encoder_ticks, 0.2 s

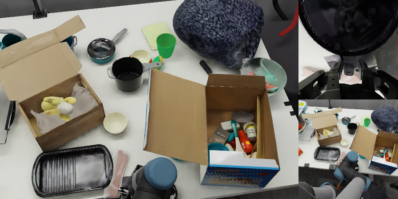R joints -205 -102 153 -144 -70 -277, 333 87 24, 18 29 -94, -95 30 -8, 32. Camera 3 67 1052, 54 -7 -84, -12 -99 0
-280,892,3791,411,1249,-1108,32

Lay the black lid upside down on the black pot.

-107,937,3735,379,1045,-925,32
